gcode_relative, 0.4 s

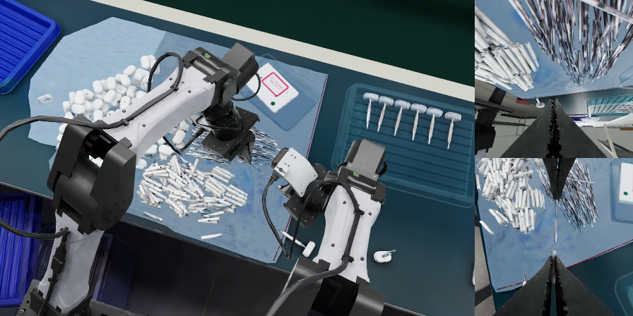R 340 -131 61, 19 55 -82, 93 -36 -2, 6. L 379 -37 68, -19 -44 -88, 93 -37 -1, 2. Camera 75 -115 890, 34 11 -93, 30 -95 0

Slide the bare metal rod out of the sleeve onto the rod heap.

T1 G91 G1 X-4.5 Y52.4 Z-1.7 A-0.5 B0.1 C10.4 S3.2
T2 G91 G1 X34.7 Y30.5 Z-7.4 A3.1 B-0.9 C11.7 S0.0
